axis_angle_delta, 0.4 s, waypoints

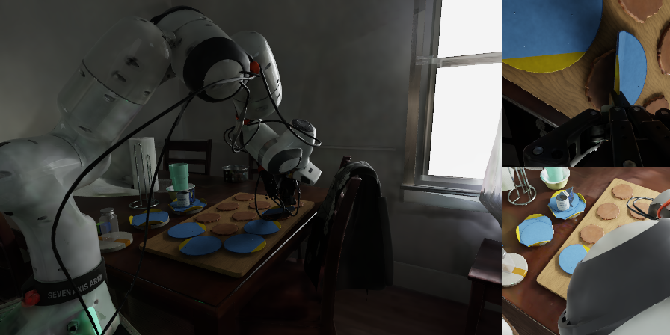R 673 33 77, 26 45 -85, 43 74 52, 2. Camera -123 -622 437, 69 69 -21, 70 -71 -4

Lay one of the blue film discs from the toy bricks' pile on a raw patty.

position: 0.5 0.3 -0.3; rotation: 0.81 -0.49 -0.32 1.5; gripper: 0.0
